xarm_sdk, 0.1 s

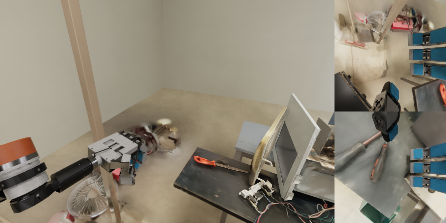R 377 -752 40, -14 4 -99, -94 32 15, 46, tips -99 -61 139, -106 -121 140, -79 -137 136, -52 -152 133. L 534 129 114, 5 9 -99, 100 -2 5, 40, tips -100 64 136, -101 119 137, -73 132 134, -43 141 126. Base. Camera 117 0 562, 90 1 -43, 1 -100 1
right.set_servo_cartesian([377.2, -752.4, 39.8, 171.6, -0.5, -108.5])
right.set_gripper_position(273)
right.move_thumb(-99.5, -60.8, 139.0)
right.move_index(-105.7, -120.8, 139.6)
right.move_middle(-79.0, -136.8, 136.4)
right.move_ring(-52.0, -151.8, 132.8)
left.set_servo_cartesian([533.9, 129.4, 114.0, 177.2, -5.2, 88.9])
left.set_gripper_position(235)
left.move_thumb(-100.3, 64.2, 136.4)
left.move_index(-101.3, 118.8, 136.8)
left.move_middle(-73.4, 132.4, 134.4)
left.move_ring(-43.1, 140.8, 126.5)
base.move(0.0, 0.0, 0.0)

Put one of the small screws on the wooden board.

right.set_servo_cartesian([380.1, -751.5, 40.0, 171.5, -0.5, -108.5])
right.set_gripper_position(285)
right.move_thumb(-99.5, -60.9, 138.9)
right.move_ring(-51.5, -150.9, 132.4)
left.set_servo_cartesian([533.9, 129.5, 114.0, 177.2, -5.2, 88.9])
left.set_gripper_position(240)
left.move_thumb(-99.9, 64.7, 136.2)
left.move_index(-101.2, 118.7, 136.8)
left.move_middle(-73.0, 131.6, 134.1)
left.move_ring(-42.8, 140.3, 126.1)
